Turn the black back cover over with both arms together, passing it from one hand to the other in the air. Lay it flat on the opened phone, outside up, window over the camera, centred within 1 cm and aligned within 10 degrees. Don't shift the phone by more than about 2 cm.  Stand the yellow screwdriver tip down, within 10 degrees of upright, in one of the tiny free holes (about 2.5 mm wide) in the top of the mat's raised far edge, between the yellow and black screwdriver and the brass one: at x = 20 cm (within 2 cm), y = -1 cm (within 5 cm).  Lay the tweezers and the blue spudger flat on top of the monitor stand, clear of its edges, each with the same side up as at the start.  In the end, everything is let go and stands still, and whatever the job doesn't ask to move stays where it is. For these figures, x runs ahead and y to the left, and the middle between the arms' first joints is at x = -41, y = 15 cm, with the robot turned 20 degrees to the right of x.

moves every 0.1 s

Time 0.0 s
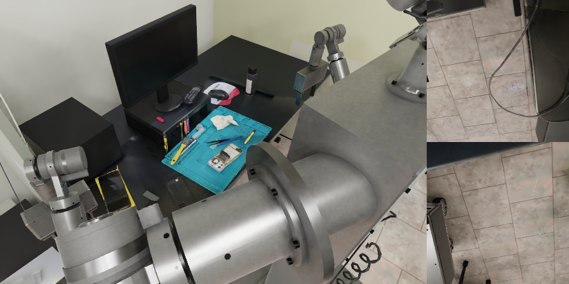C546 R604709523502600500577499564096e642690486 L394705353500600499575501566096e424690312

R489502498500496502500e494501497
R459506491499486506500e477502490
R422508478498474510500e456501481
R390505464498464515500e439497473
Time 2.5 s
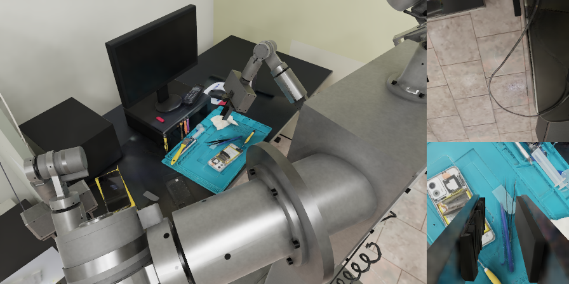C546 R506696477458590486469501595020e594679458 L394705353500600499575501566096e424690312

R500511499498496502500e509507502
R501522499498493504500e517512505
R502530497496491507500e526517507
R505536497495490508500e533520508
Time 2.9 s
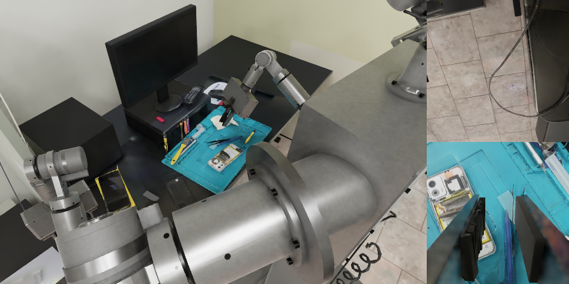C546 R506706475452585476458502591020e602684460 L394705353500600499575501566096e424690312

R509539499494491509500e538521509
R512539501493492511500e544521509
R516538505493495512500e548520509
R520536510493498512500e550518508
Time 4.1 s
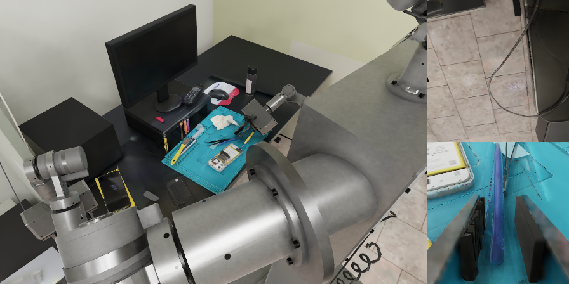C546 R523735488426556462455500589020e644698468 L394705353500600499575501566096e424690312

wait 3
R500501500
R499501499
R498501498
R498501499
R499502499
R500502499
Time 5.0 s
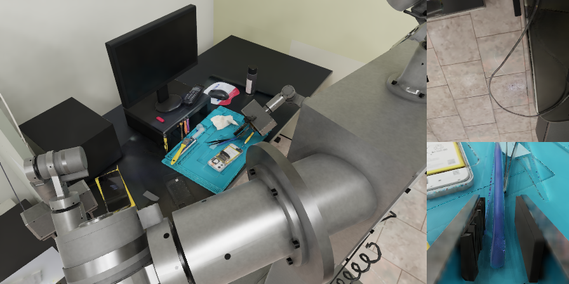C546 R522735488426556462455500589020e644698467 L394705353500600499575501566096e424690312

R500502500
hold
R499501500
hold
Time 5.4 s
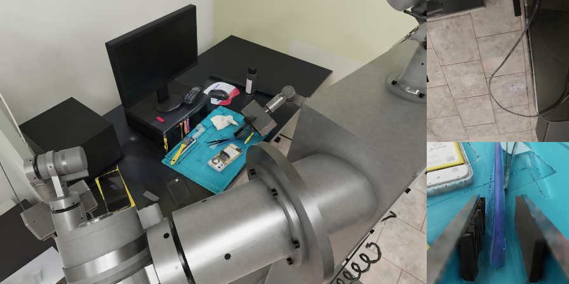C546 R522736488426556462455501589020e643698467 L394705353500600499575501566096e424690312

R500501499
R500501500
R500502500
hold
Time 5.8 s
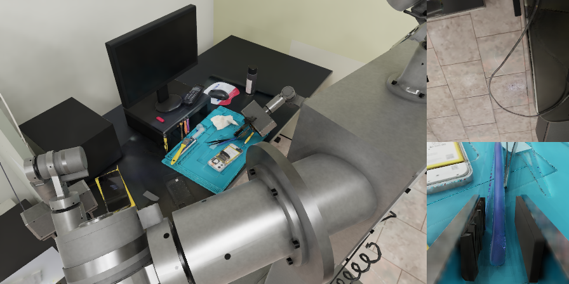C546 R523737488426556462455500589020e643698467 L394705353500600499575501566096e424690312

hold
R500501500
R500502500
hold
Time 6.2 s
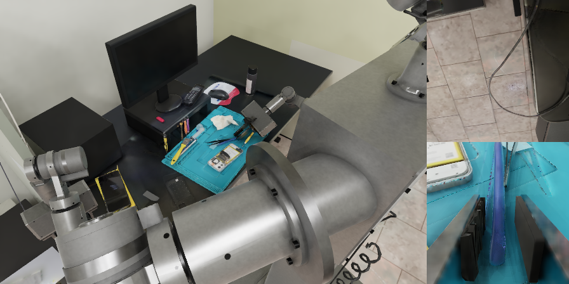C546 R522737488426556462455500589020e643698467 L394705353500600499575501566096e424690312

R500501499
R500500500
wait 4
R500501500
R500501500500500500480
R500501500500500500480
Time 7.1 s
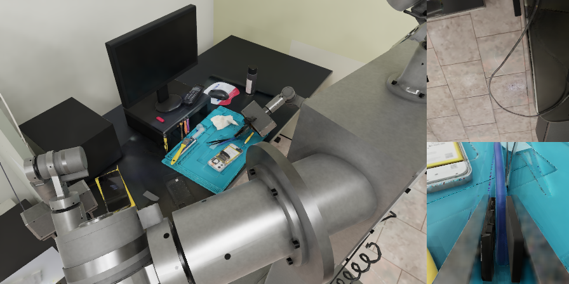C546 R522737488426556462455500589007e643698467 L394705353500600499575501566096e424690312

R500501500500500500493
R500501500500500500493
R500501500500500500493
R498479498494504501493
R495457496487507503493
R491450491485509504493
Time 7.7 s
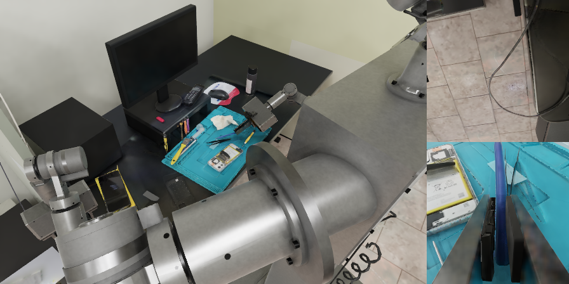C546 R521725486422549461462511592007e643698465 L394705353500600499575501566096e424690312

R488449487484510504493
R487449483484509504493
R486450481484509504493
R485450480484509505493
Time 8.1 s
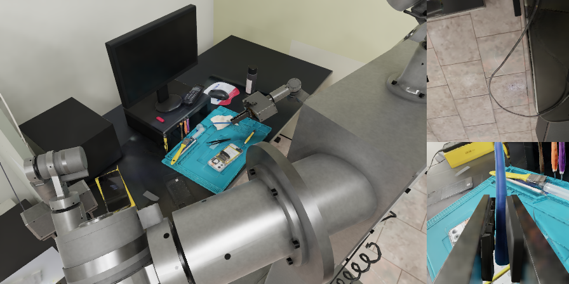C546 R515703479414534463474532591007e640699457 L394705353500600499575501566096e424690312

R486450481484509505493
R486450481484510504493
R486450481484510504493
R486451481485509504493
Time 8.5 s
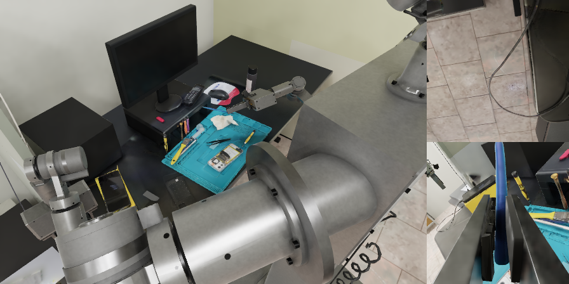C546 R509682471407520470484552584007e635700446 L394705353500600499575501566096e424690312

R487453482485508504493
R493473489491504503493
R498494497
hold
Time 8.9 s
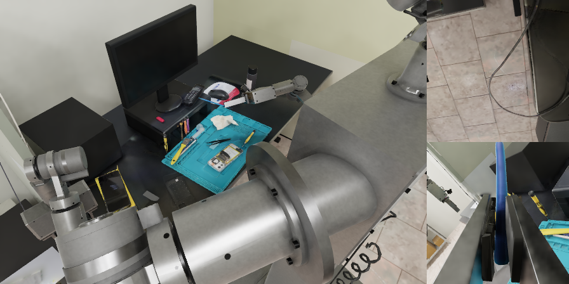C546 R506672467405514473487560579007e631699439 L394705353500600499575501566096e424690312

hold
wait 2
R496501498500500499493e498499501
R486506493498500496493e491498503
R472511485496499493493e481495505
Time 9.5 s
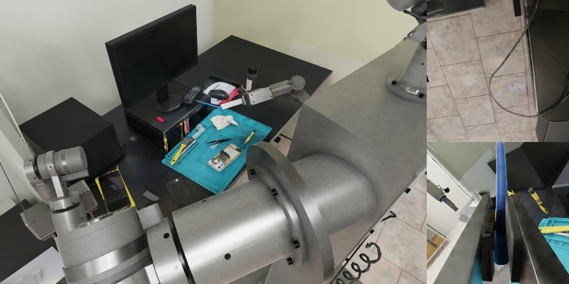C546 R502675465406518473489562578007e628698440 L394705353500600499575501566096e424690312

R460516478495498490493e472492508
R451520472496498487493e466489510
R446523468497500485493e461486512
R444526468500501484493e457482513
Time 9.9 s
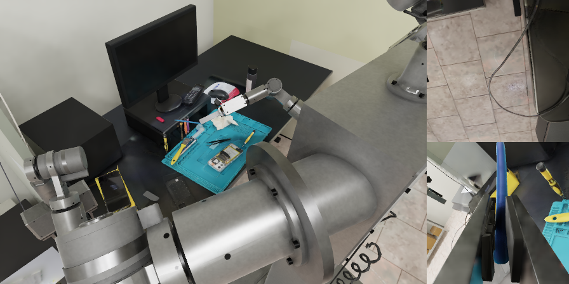C546 R481685453411536471503567574007e613693445 L394705353500600499575501566096e424690312

R445528472504503483493e454477515
R448527480507506483493e453473516
R451525492511508485493e454469516
R455521506515511487493e455466516
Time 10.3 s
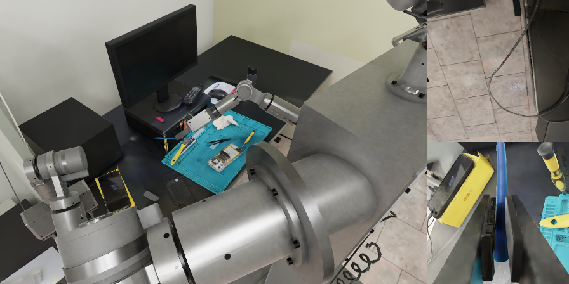C546 R459698448421560487527554580007e594681451 L394705353500600499575501566096e424690312

R460514521517513490493e458464515
R465504535519514494493e463464514
R469494545520514497493e467465512
R473485549520513500493e472466511
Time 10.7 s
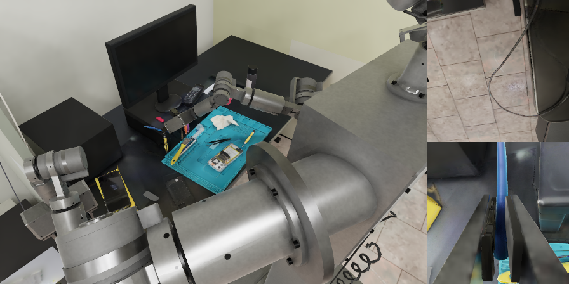C546 R445699464427565521549528583007e579667457 L394705353500600499575501566096e424690312

R478478548518512502493e477470509
R483476544516510503493e482475507
R488479534512507503493e488482505
R494486520506504502493e494490504
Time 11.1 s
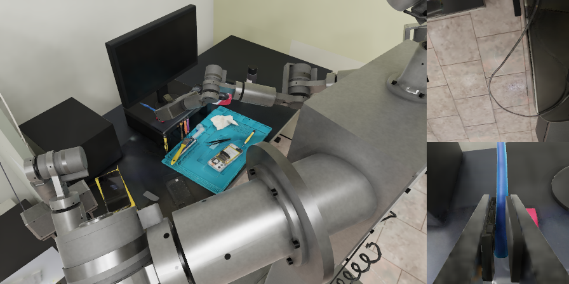C546 R439691481429556543559513580007e572657459 L394705353500600499575501566096e424690312

R498494507e498497502
hold
hold
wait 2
R499512500e501502497
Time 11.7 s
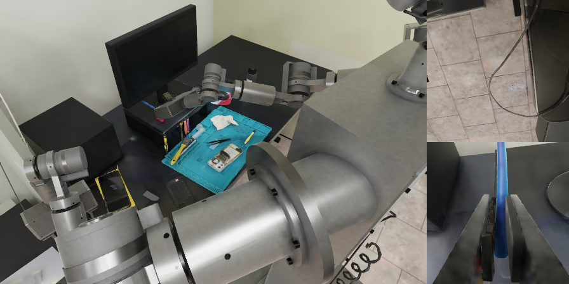C546 R438691482429555544559513580007e572656459 L394705353500600499575501566096e424690312

R498539500e502506491
R500559499e503508487
R503549499e502507490
R503521499e502504496
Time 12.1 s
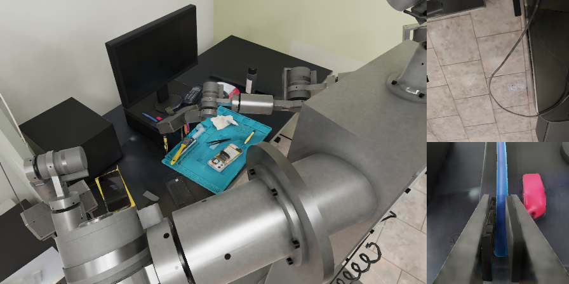C546 R438709482429555544559513580007e572658455 L394705353500600499575501566096e424690312

R501504500
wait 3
R500501499
R500502500
hold
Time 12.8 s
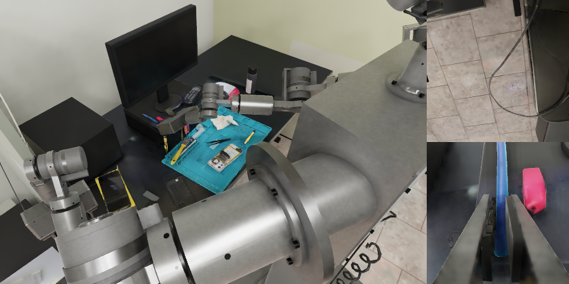C546 R439710482429555544559513580007e572659455 L394705353500600499575501566096e424690312

R500502500
hold
R500501500
R500501500
R500502500
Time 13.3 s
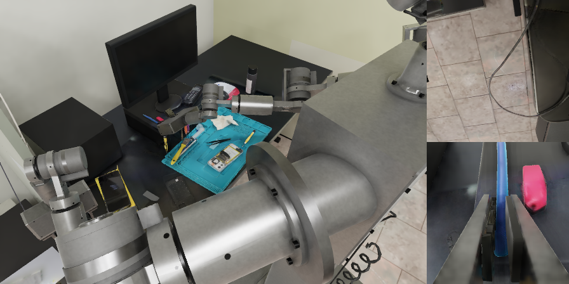C546 R439711482429555544559513580007e572659455 L394705353500600499575501566096e424690312

hold
hold
hold
R501499500
R501498500
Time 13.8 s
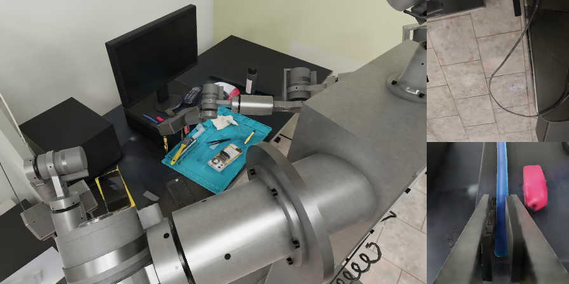C546 R439710481429555544559513580007e572659455 L394705353500600499575501566096e424690312

hold
R500501500500500500514
R500501500500500500506
hold
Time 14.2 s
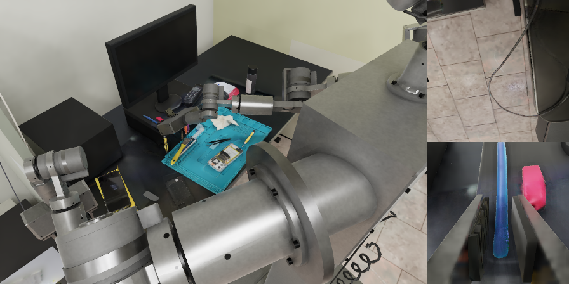C546 R439710482429555544559513580014e572659455 L394705353500600499575501566096e424690312

hold
hold
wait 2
R509482497
R517463495
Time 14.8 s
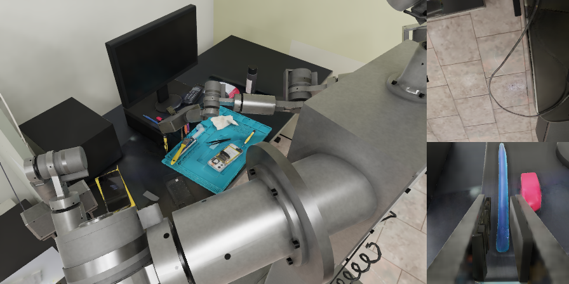C546 R441705480429555544559513579013e575662457 L394705353500600499575501566096e424690312

R529461493500500500507
R537462490500500500507
R537466490
R535468491e518519501
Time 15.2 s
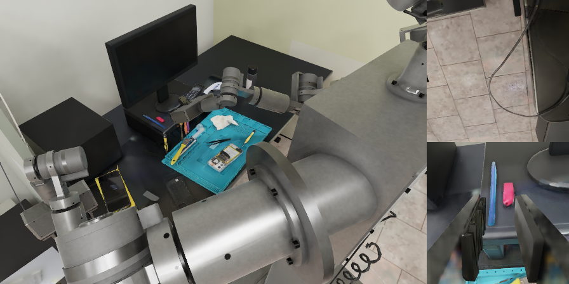C546 R456689476429556544559512579019e583670463 L394705353500600499575501566096e424690312

R520482495e510511497
R504497499
hold
hold
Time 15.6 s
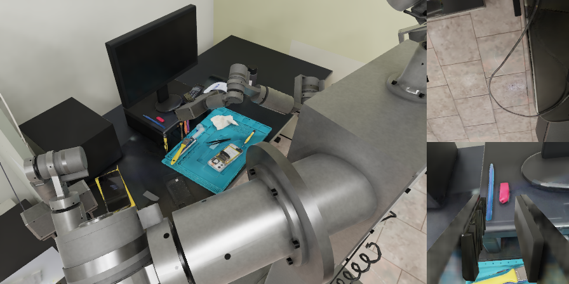C546 R459686475429556544559513579019e585672462 L394705353500600499575501566096e424690312

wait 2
R501501500e501501501
R503505500500498498500e503502500
R505510500500497496500e504504499
R507515501499496495500e506506499
R509520501499494493500e508507499
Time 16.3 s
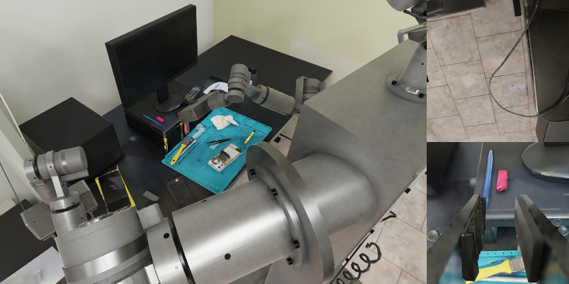C546 R461691475431560540555509583019e587674462 L394705353500600499575501566096e424690312

R512524500499493492500e509509499
R514526500499492492500e511510499
R515528500499490491500e513511498
R517529499498489491500e514511498
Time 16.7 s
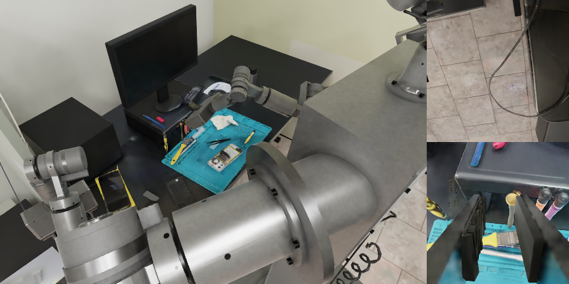C546 R467702475434570529544504590019e592678461 L394705353500600499575501566096e424690312

R519530499497488492500e515512498
R520530500498487493500e517513498
R521529500498486493500e517513498
R522528500498486494500e517512498
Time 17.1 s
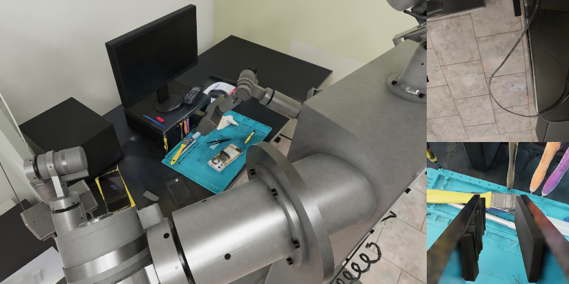C546 R476714475438577513525503597019e598683460 L394705353500600499575501566096e424690312

R523526501498486496500e519513497
R523525501498486498500e520513497
R523523502498486499500e520512498
R524521504498486500500e519511498
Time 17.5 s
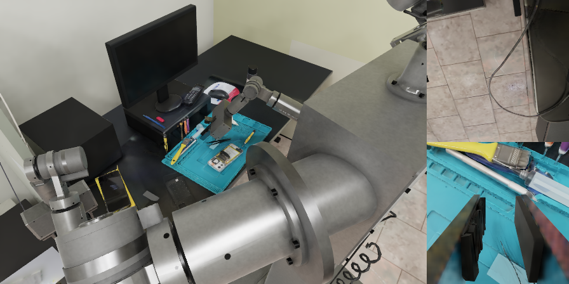C546 R485724475439579498503505600019e607688459 L394705353500600499575501566096e424690312

R523518505499487501500e519510498
R522516506500488502500e518509498
R521514507500489503500e517508498
R521513507500490503500e517507498
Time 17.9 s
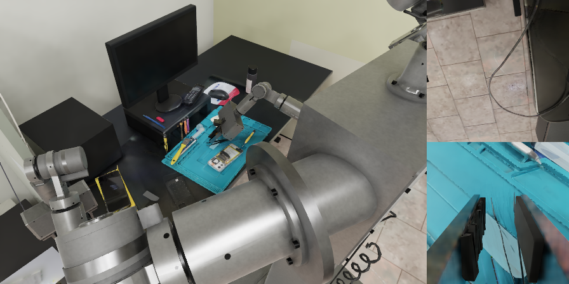C546 R494730477437577486484505599019e614692458 L394705353500600499575501566096e424690312

R519511507500491503500e515507499
R517509508501492504500e514506499
R515507508501494504500e514505498
R514506507501495503500e511504499
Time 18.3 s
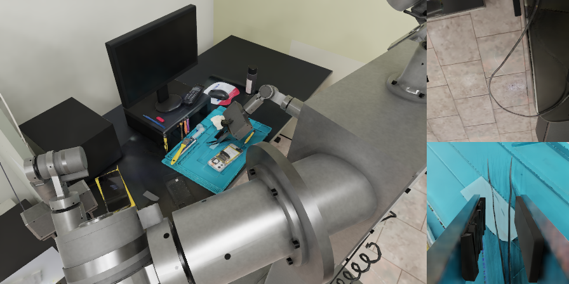C546 R501734480435573480473502596019e620694457 L394705353500600499575501566096e424690312

R511504506501496503500e509503499
R508503504501497502500e507502499
R505502502e504501500
R502501501e502501500
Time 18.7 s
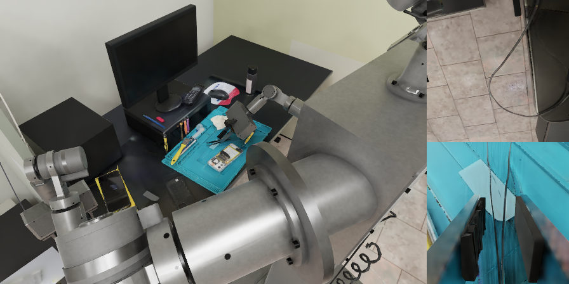C546 R503735482434572478469501595019e622695457 L394705353500600499575501566096e424690312

hold
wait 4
R500502500
R500502500
R500502500500499500500
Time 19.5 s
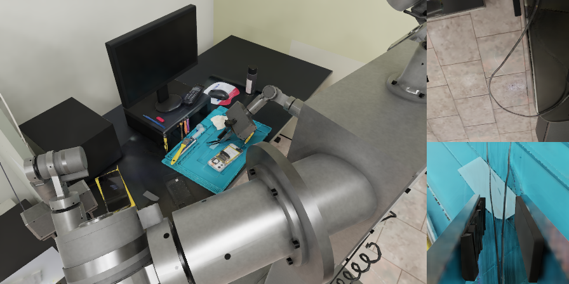C546 R504736482434572478469501595019e622695457 L394705353500600499575501566096e424690312

R500502500
R501502500
R500502500
R500502500
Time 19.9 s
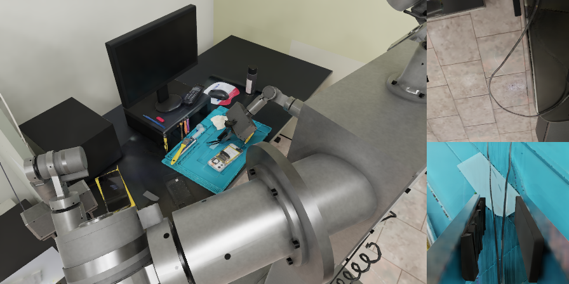C546 R504736482434572478468501595019e622695457 L394705353500600499575501566096e424690312

R500501500
R500501500
R500502500
hold
R500501499
